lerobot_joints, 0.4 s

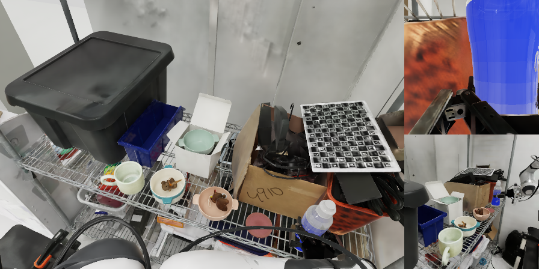R joints -45 74 -9 -60 104 119 -131, 673 -524 98, 93 18 -31, -19 98 1, 63. Camera 228 -346 800, 66 27 -70, 40 -92 2
{"j1.pos": -45.1, "j2.pos": 73.8, "j3.pos": -8.5, "j4.pos": -60.1, "j5.pos": 104.3, "j6.pos": 119.3, "j7.pos": -130.7, "grip.pos": 71}

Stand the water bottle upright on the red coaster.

{"j1.pos": -44.0, "j2.pos": 71.2, "j3.pos": -9.9, "j4.pos": -62.6, "j5.pos": 101.0, "j6.pos": 119.9, "j7.pos": -127.6, "grip.pos": 26}
